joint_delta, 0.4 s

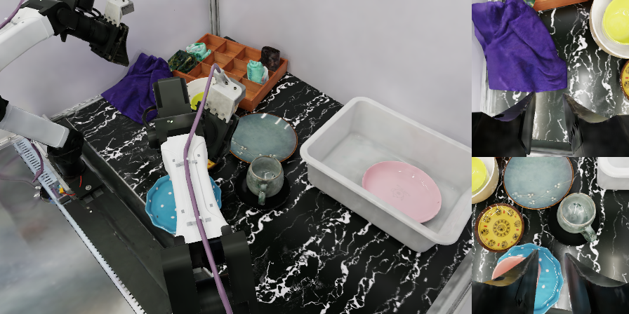R joints 61 75 70 -42 38 39, 238 -57 240, 80 17 -57, 16 -99 -7, 30. L joints 23 59 61 -47 11 13, 261 386 224, 71 8 -70, 10 -100 -1, 30. Camera -109 -472 823, 45 48 -76, 73 -68 0

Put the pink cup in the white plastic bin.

R613503433492581652499 L496521480495488499499
